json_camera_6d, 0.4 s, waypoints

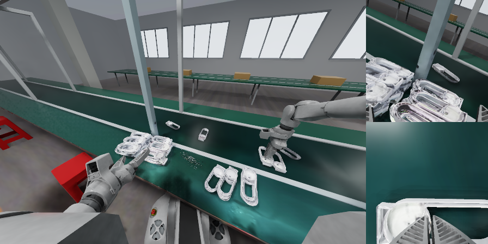R 571 233 701, 0 84 54, 37 -50 78, 4. L -228 158 499, 2 -22 98, 95 -31 -9, 119. Base. Camera 611, 0 -84 -55
{"right": {"position": [0.571, 0.233, 0.701], "rotation": [-0.928, -0.200, 0.314, 0.372, -0.504, 0.779], "gripper": 0.004}, "left": {"position": [-0.228, 0.158, 0.499], "rotation": [-0.319, -0.926, -0.200, 0.948, -0.308, -0.085], "gripper": 0.119}, "base": [0.000, 0.000, 0.000]}

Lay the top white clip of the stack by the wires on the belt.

{"right": {"position": [0.571, 0.241, 0.706], "rotation": [-0.928, -0.199, 0.316, 0.373, -0.503, 0.779], "gripper": 0.000}, "left": {"position": [-0.228, 0.158, 0.499], "rotation": [-0.319, -0.926, -0.201, 0.948, -0.308, -0.085], "gripper": 0.118}, "base": [0.000, 0.000, 0.000]}
